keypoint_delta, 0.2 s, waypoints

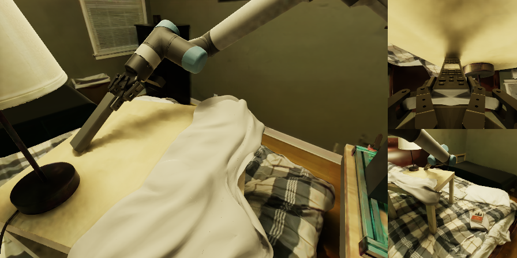R -251 231 487, -58 56 -59, 71 0 -70, 46. Camera 335, -2 57 82, 100 3 0

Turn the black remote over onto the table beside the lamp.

R503515503536514481479515537
